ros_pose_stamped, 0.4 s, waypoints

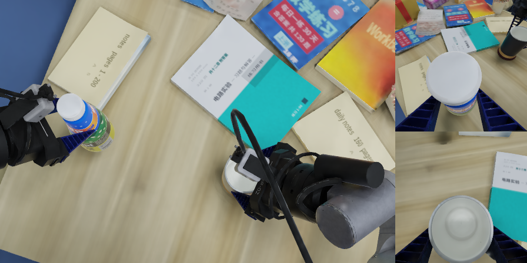R 323 -67 104, 10 61 -78, 99 -16 0, 76. L 316 231 203, 59 -53 -60, -67 -74 0, 55. Camera 179 -21 1010, 21 7 -98, 30 -95 0
right_pose: {position: {x: 0.3229, y: -0.0672, z: 0.1043}, orientation: {x: -0.718, y: -0.614, z: -0.250, w: 0.214}}
right_gripper: {position: 0.0761}
left_pose: {position: {x: 0.3155, y: 0.2305, z: 0.2028}, orientation: {x: 0.837, y: -0.320, z: 0.415, w: 0.160}}
left_gripper: {position: 0.0551}

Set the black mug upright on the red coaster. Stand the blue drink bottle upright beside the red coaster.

right_pose: {position: {x: 0.3249, y: -0.0929, z: 0.0897}, orientation: {x: -0.727, y: -0.604, z: -0.250, w: 0.210}}
right_gripper: {position: 0.0349}
left_pose: {position: {x: 0.3196, y: 0.1954, z: 0.2224}, orientation: {x: 0.822, y: -0.355, z: 0.409, w: 0.174}}
left_gripper: {position: 0.0150}
